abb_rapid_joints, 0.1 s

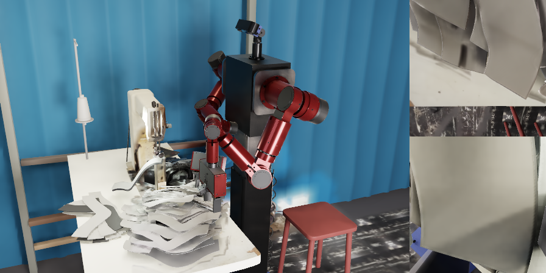R joints 145 -127 -8 51 45 -70 -132, 286 108 42, 24 23 -94, 73 -69 1, 65. L joints -113 -89 106 -116 -11 138 -23, 377 438 148, 0 0 -100, 2 -100 0, 78. Camera 852 1680 889, -32 -88 -34, -94 34 0
T_ROB_R: MoveAbsJ [145.4,-126.8,-7.9,50.6,45.1,-70.3,-131.9], vmax, fine, tool0;
T_ROB_R: g_MoveTo 64.6;
T_ROB_L: MoveAbsJ [-113.5,-88.9,105.6,-115.7,-10.8,137.8,-23.1], vmax, fine, tool0;
T_ROB_L: g_MoveTo 77.8;

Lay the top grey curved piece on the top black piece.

T_ROB_R: MoveAbsJ [145.4,-126.8,-8.0,50.6,45.2,-70.2,-131.9], vmax, fine, tool0;
T_ROB_R: g_MoveTo 59.2;
